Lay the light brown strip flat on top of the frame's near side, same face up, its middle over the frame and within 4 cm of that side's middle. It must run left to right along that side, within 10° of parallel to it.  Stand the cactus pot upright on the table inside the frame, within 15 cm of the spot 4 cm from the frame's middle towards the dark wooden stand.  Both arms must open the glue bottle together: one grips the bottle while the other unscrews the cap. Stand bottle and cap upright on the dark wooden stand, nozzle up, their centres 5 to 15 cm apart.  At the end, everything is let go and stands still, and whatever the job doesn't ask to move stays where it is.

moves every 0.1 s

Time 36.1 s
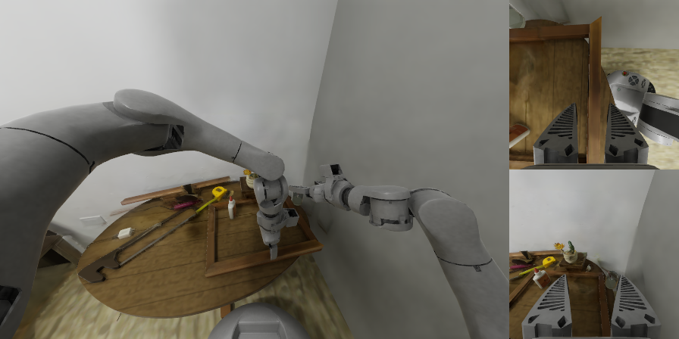C533 R552605375479553582597501524119e595603249 L514651330508599507520506402075e451512318 E500533

L538509500500497486500e482526506
L546510501500494482500e476535506
L551509505500491480500e471544505
L550507511501489478500e468551501
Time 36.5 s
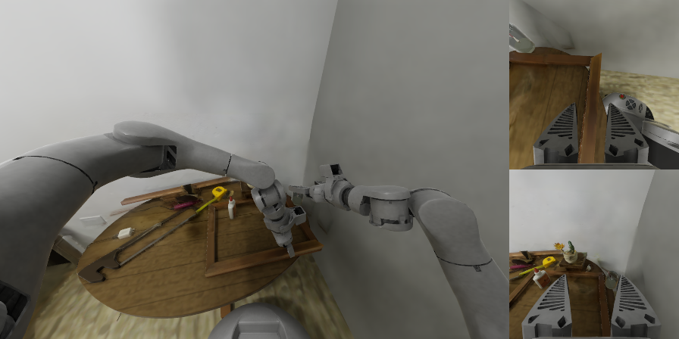C533 R552605375479553582597501524119e595603249 L532654332529595510527502404075e443523320 E500533

L544504518501486477500e463556496
L534501527502482476500e460559489
L518501537503478477500e458561481
L499502544504475479500e456561473
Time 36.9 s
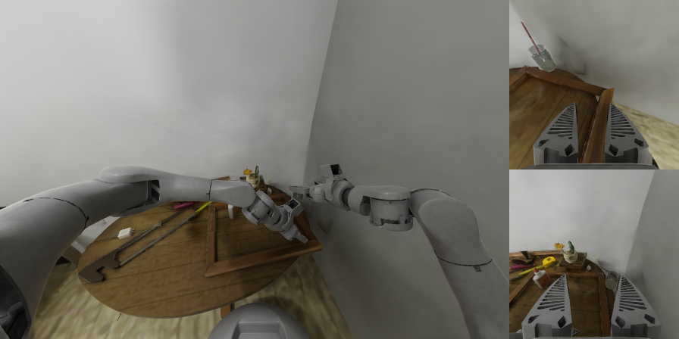C533 R552605375479553582597501524119e595603249 L548652348557577529552494415075e425548315 E500533

L477505549505473482500e456558465
L455509548505473485500e456553458
L435512544506472488500e457545452
L418515537507472492500e459537448
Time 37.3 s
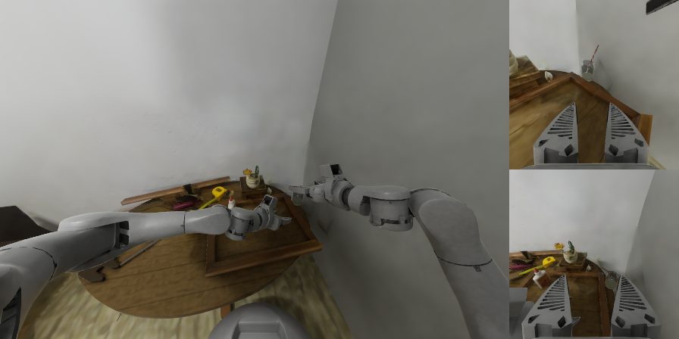C533 R552605375479553582597501524119e595603249 L531651371554559560579489440075e408566299 E500533

L408514527508474495500e462528446
L404513516509477498500e465519447
L405509506509480500500e468510449
L411504497509483501500e472503453
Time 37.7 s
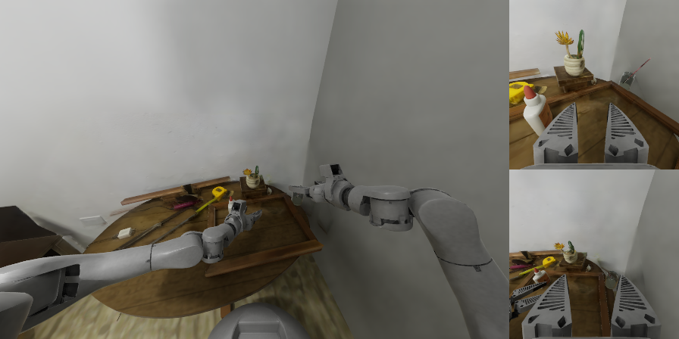C533 R552605375479553582597501524119e595603249 L494651380534546582593493465075e394573279 E500533

L420499491508486502500e476498458
L432496487507489503500e480494464
L446494485507492503500e484493471
L459494485506494503500e488493478
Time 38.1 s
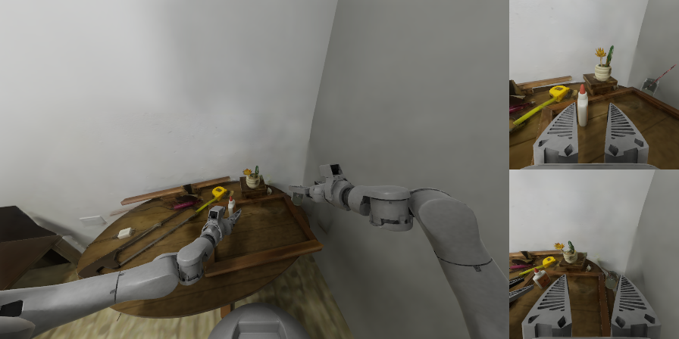C533 R552605375479553582597501524119e595603249 L471648378521537590597499477075e387572267 E500533

L471494489504496502500e492493485
L483496493502498501500e495495491
L492498497e498498496
L497499499
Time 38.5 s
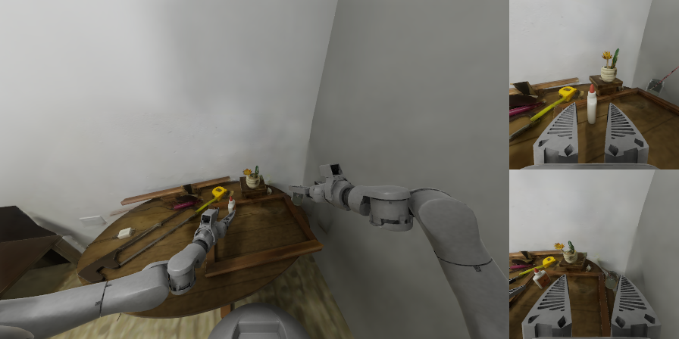C533 R552605375479553582597501524119e595603249 L463647375518534592598501481075e385570263 E500533

L499498500
L499498501
hold
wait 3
R498502504500500502500e498501502
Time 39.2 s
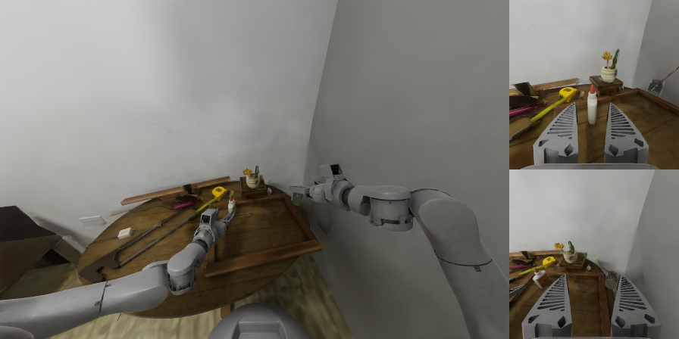C533 R552606375479553582597501524119e595603249 L463646375517534593598501481075e385570263 E500533

R493507516499502505500e493503507
R486515531499504508500e486505515
R481519546500505509500e479506521
R468525554500504510500e474506526
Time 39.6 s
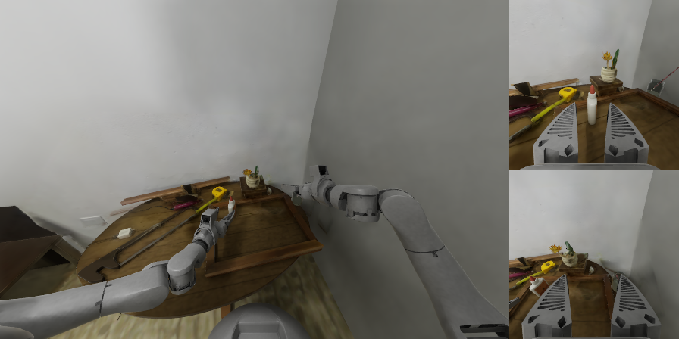C533 R546613386478553582597509521119e590605253 L463646375517534593598501481075e385570263 E500533

R459528558500503508500e471504530
R451528557502501504500e470502532
R444525552505498500500e470500530
R439521544506496497500e472498528
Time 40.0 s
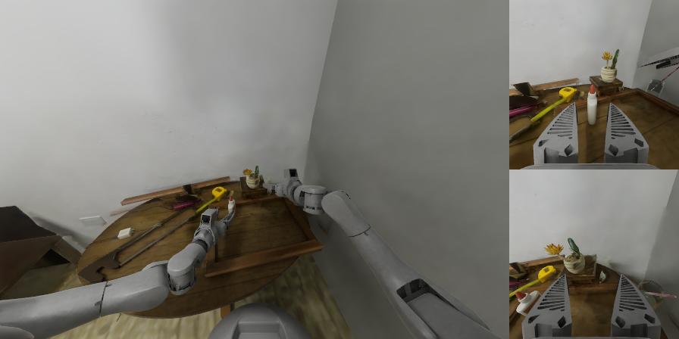C533 R525628406475551582597513521119e578606264 L463646375517534593598501481075e385570263 E500533

R441515536507494495500e475496525
R447508529509494494500e479495521
R458503519508494495500e485496516
R474498512505496497500e491497510
